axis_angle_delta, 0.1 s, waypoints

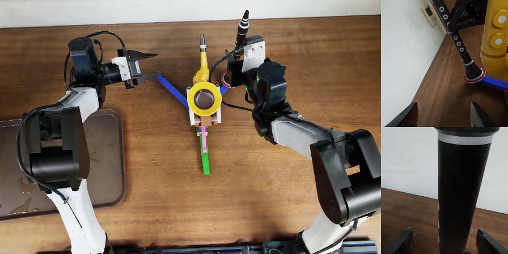R 509 -108 186, 95 25 -19, 26 -97 2, 52. L 488 111 169, 24 -97 -8, -88 -18 -45, 43. Camera 27 35 890, 36 -1 -93, -4 -100 0

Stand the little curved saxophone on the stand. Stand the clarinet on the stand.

right position: 0.0 -0.1 0.3; rotation: -0.17 -0.46 -0.87 0.6; gripper: 5.2
left position: 0.0 0.0 0.0; rotation: 0.07 -0.20 -0.98 0.7; gripper: 4.3
